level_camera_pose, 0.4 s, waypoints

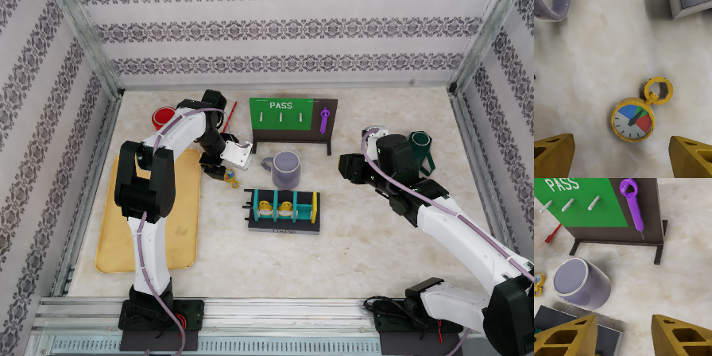R 180 772 509, -36 57 74, 93 30 22, 34. L -140 898 584, 23 97 4, -35 12 -93, 61. Camera 963, -3 86 51, 100 3 0
R545693377464557574593530522034 L465725396523597504465512407061

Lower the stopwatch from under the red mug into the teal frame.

R545693377464557574593530522033 L464726395521598502466509406062
